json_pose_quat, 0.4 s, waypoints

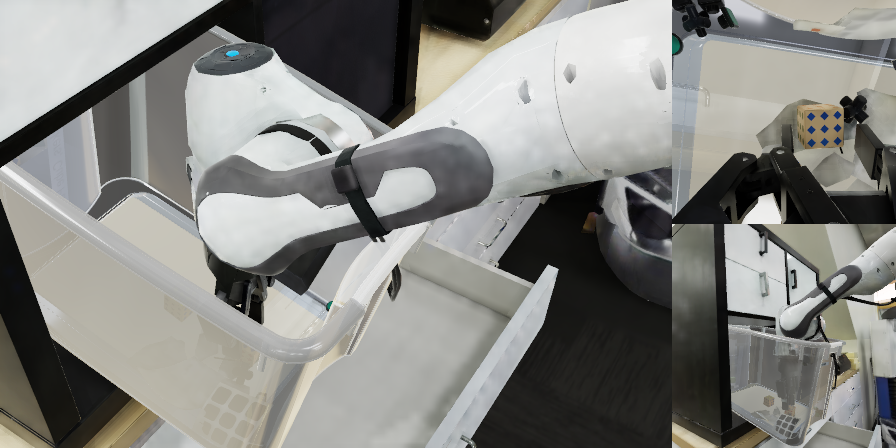R 707 24 73, 0 8 -100, -17 98 8, 49. Camera 306 468 784, 39 -62 -68, -85 -53 0
{"arm": {"position": [0.707, 0.024, 0.073], "rotation": [0.003, -0.085, 0.996, 0.038], "gripper": 0.049}}

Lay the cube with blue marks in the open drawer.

{"arm": {"position": [0.709, 0.023, 0.068], "rotation": [0.003, -0.088, 0.996, 0.034]}}
